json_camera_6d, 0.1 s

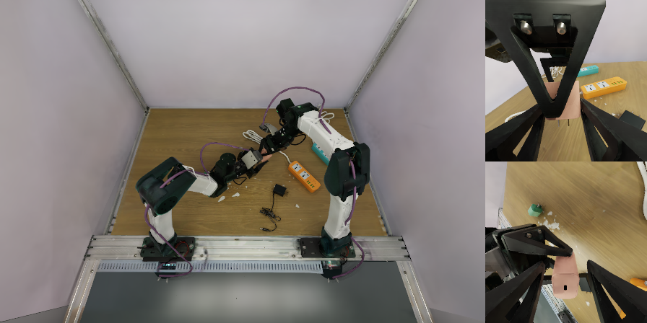R 91 -36 830, -56 52 64, 65 -20 73, 58. L 81 -18 838, 83 -40 39, 51 82 -25, 43. Camera 849, 0 -51 -86
{"right": {"position": [0.091, -0.036, 0.830], "rotation": [-0.512, -0.828, 0.231, 0.652, -0.199, 0.732], "gripper": 0.058}, "left": {"position": [0.081, -0.018, 0.838], "rotation": [0.222, -0.405, -0.887, 0.511, 0.823, -0.248], "gripper": 0.043}}

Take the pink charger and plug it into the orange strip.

{"right": {"position": [0.092, -0.029, 0.834], "rotation": [-0.510, -0.822, 0.252, 0.658, -0.185, 0.730], "gripper": 0.058}, "left": {"position": [0.081, -0.018, 0.838], "rotation": [0.222, -0.406, -0.887, 0.511, 0.822, -0.249], "gripper": 0.030}}
